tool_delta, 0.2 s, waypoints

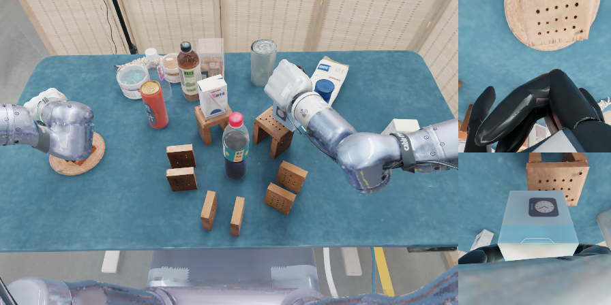R 147 502 471, 39 86 34, -66 0 75, 65, tips -13 89 123, -24 143 140, -27 79 86, -39 82 70, -56 79 65. L -397 572 466, 26 92 28, -69 -3 73, 96, tips 13 76 133, 26 159 138, 30 80 88, 41 82 68, 57 79 64. Camera 712, -1 84 54, 100 2 0

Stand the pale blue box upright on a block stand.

R509527493500501500456t500500500 L550523509498497487505t500500500i500500500
